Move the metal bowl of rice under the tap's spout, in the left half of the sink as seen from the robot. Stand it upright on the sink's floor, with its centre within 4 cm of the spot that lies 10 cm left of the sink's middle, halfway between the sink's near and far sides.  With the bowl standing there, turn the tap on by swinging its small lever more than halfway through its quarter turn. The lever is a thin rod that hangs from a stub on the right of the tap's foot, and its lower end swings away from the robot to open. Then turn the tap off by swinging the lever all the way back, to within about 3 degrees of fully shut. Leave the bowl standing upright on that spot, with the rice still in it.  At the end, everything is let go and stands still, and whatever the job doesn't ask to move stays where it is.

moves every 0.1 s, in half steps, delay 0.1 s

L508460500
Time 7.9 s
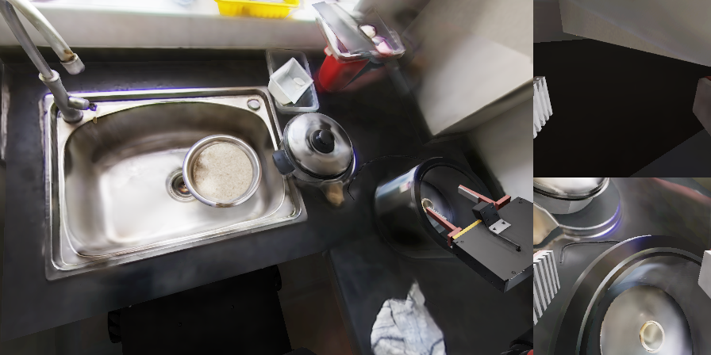C565 R621601288483564575576460552070e687595242 L400663264486582555479443580070e462644207

L519422499
L528414505
L534422511e479476548
L553446520492522506500e470488536
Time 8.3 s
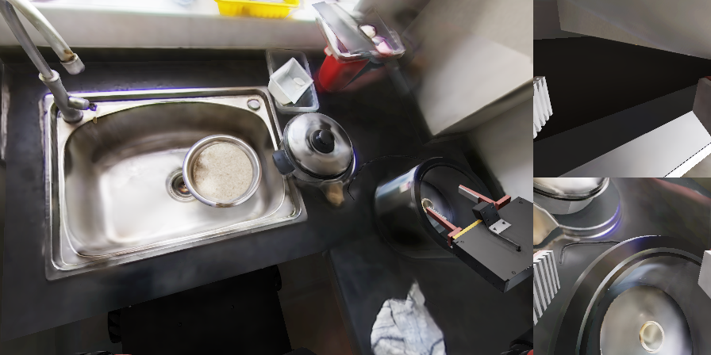C565 R621601288483564575576460552070e687595242 L405647265486582555479443580070e460639216

L566466526481544516500
L582484534477552517493
L593496541477552517493
L597502540476554519493
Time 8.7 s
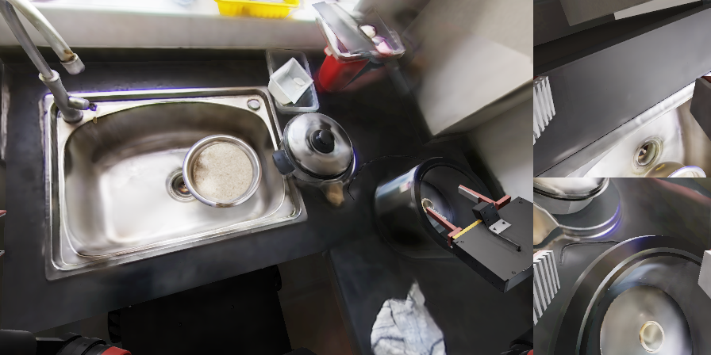C565 R621601288483564575576460552070e687595242 L420642272492589545515456589065e457636222

L597502540476554519495e496490514
L595506540476554519493e493488517
L591512539475554518495
L591520539485534510495
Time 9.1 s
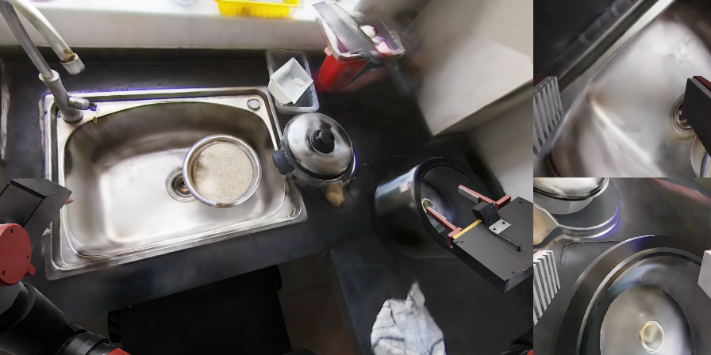C565 R621601288483564575576460552070e687595242 L440643281494595531554477581059e458633224

L589526538493516504500
L588536534493512502495e508504494
L586540533496510501500e497506497
L583544532495512503495
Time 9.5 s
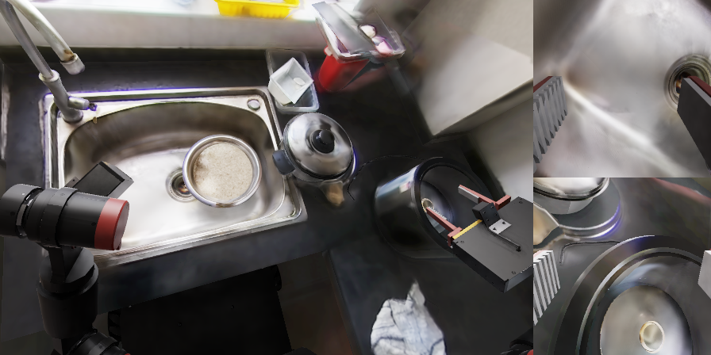C565 R621601288483564575576460552070e687595242 L458650290493596528562482577054e462631225

Re500500500 L551526518496508501500e497500503
L553524518498506499500
L571536529496508501500
Re500500500 L552524516496506501500e493492513
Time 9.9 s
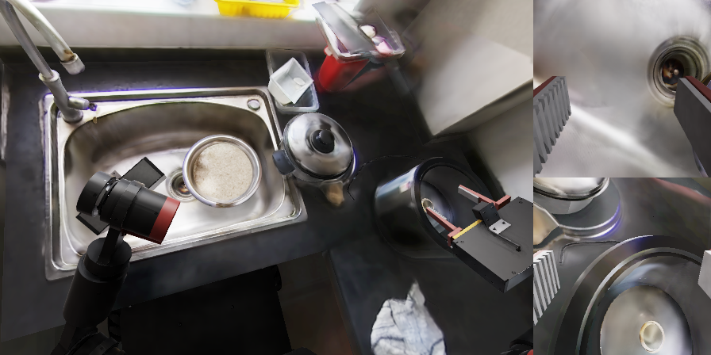C565 R621601288483564575576460552070e687595242 L471657296493596526566485573051e462630226

L552522516498506501500e485490519
L569536529495510503494
Re500500500 L551524518496508501494e500482516
Re500500500 L516504500e482496512
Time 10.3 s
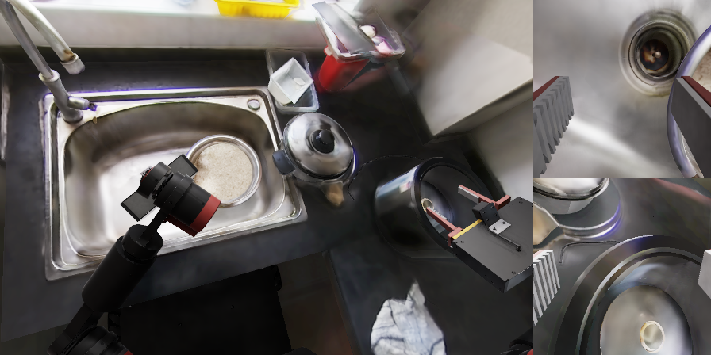C565 R621601288483564575576460552070e687595242 L482661301494597525569486571047e462626229

L536518512498504501500
Re500500500 L538520512e496482514
L552522516496506499500
Re500500500 L536518514e497476518
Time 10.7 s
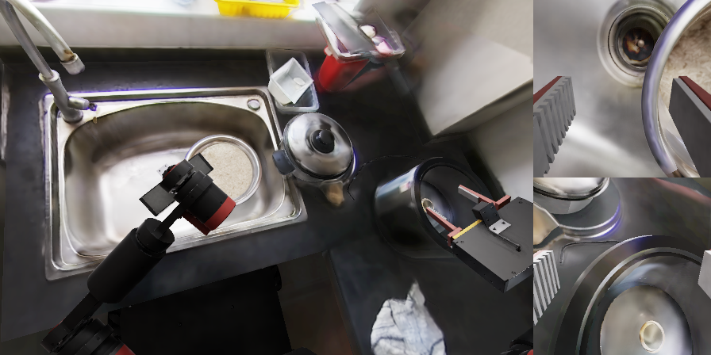C565 R621601288483564575576460552070e687595242 L488665305492597523571489570046e460623232

Re500500500 L518504501e486490513
Re500500500 L501502496e481500509
Re500500500 L502502494e483500508
L539520510498506501500
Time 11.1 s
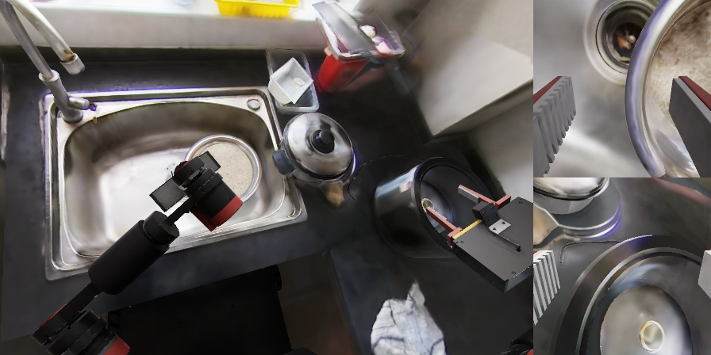C565 R621601288483564575576460552070e687595242 L491666305493597524571488569046e459619235

L538520512498506501500
L516502502
hold
L501502496
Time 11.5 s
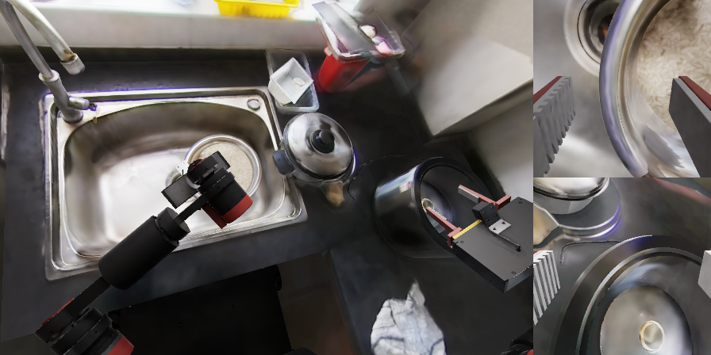C565 R621601288483564575576460552070e687595242 L496668307493597523573489567046e461616236

L501502496
L501502496
hold
hold
hold
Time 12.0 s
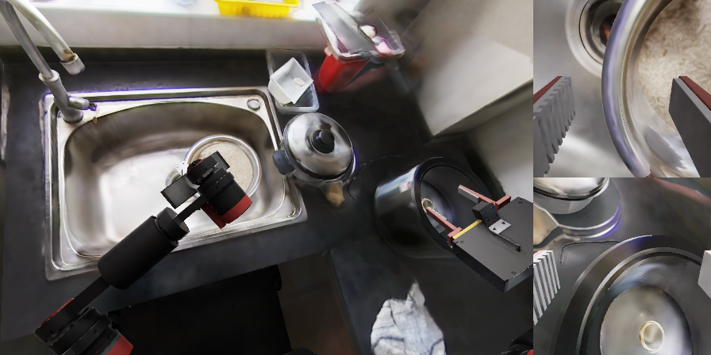C565 R621601288483564575576460552070e687595242 L495668307493597523573489567046e461617236

hold
L502522494500500500494
L503544490500500500494
L500552492500500500492
L501550498500500500494
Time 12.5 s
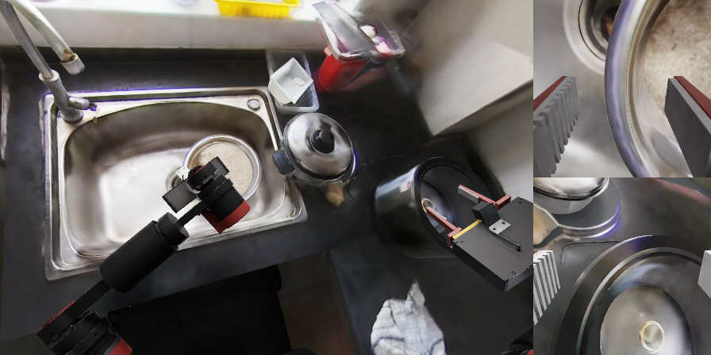C565 R621601288483564575576460552070e687595242 L496675306494597523573489567040e460620235

L500540500500500500493e485506502
L500530500500500500494e484502506
L498516501500500500488
L498504499500500500488
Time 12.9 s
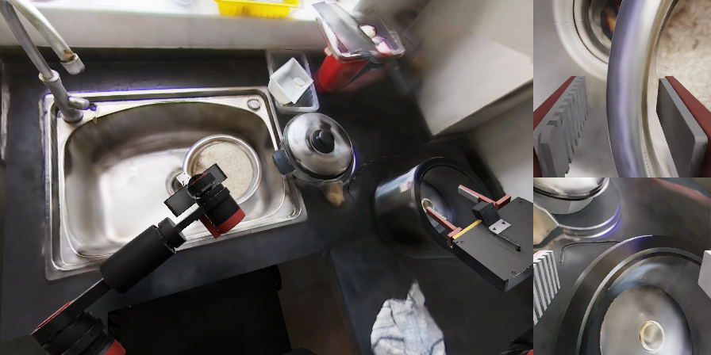C565 R621601288483564575576460552070e687595242 L495681306493597523573489567029e458622234

L500500500500500500488
L500500500500500500488
L500500500500500500489
L500500500500500500491
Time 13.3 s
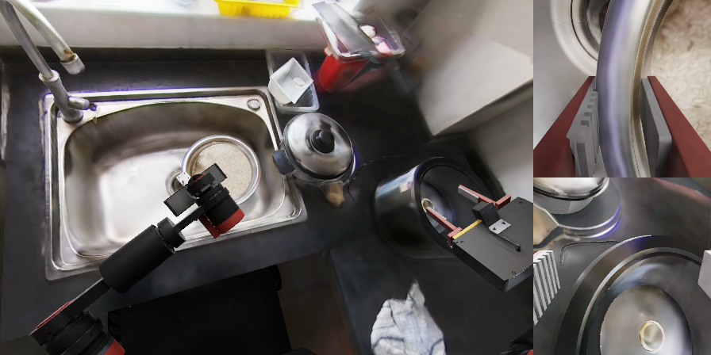C565 R621601288483564575576460552070e687595242 L496681306494597524573488568017e458622234

L500500500500500500494
L500500500500502500494
L500500500500502500504
hold
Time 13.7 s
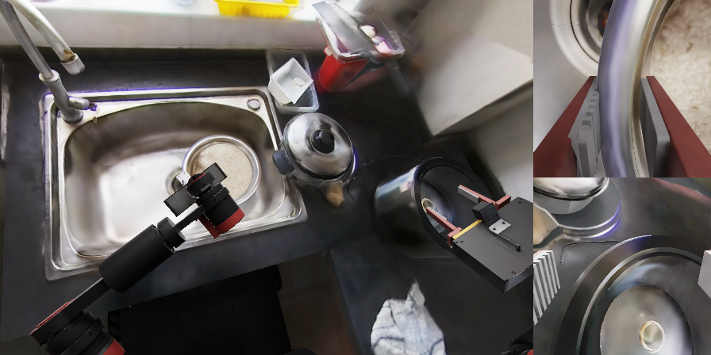C565 R621601288483564575576460552070e687595242 L496681306494597524573488567016e457622234

hold
hold
L487496493498496501500
L476492488498494501500
L461492483498490501500
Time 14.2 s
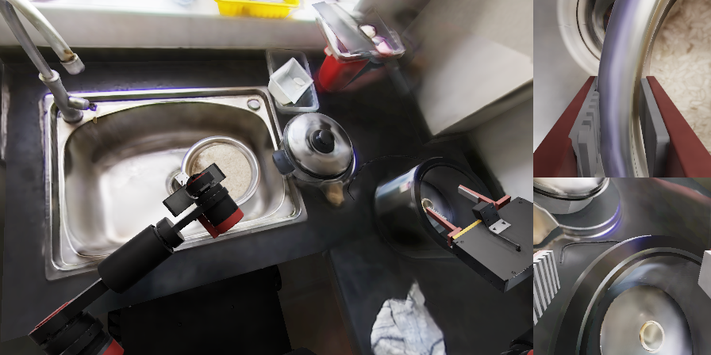C565 R621601288483564575576460552070e687595242 L493680305493597522572490569016e456623234

L448496478497486503500
L441498474497484503500
L437500473497484503500
L435500471497484503504
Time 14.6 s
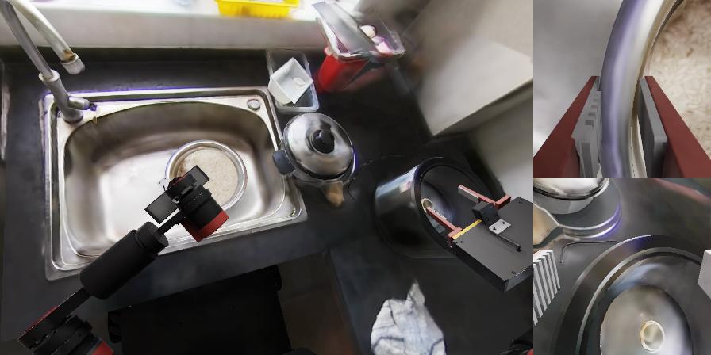C565 R621601288483564575576460552070e687595242 L482679300489598519565493576015e450628232

L435500471497484503500
L435500472495484503500
L435498472495484503500
L437498473497484503500
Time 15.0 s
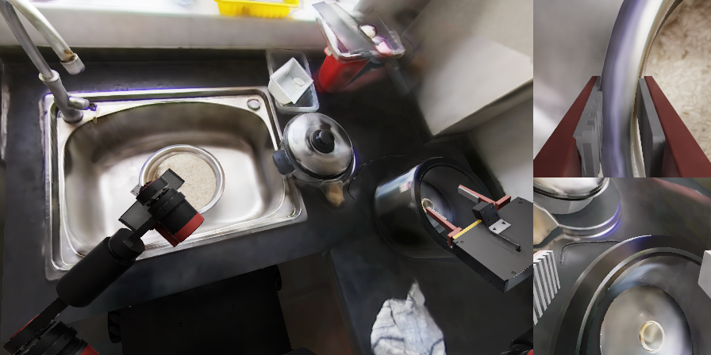C565 R621601288483564575576460552070e687595242 L469678294486598516558495582014e444634229

L437500473497480503500
L439500474497482503500
L441500474498484501500
L452502479498486501500
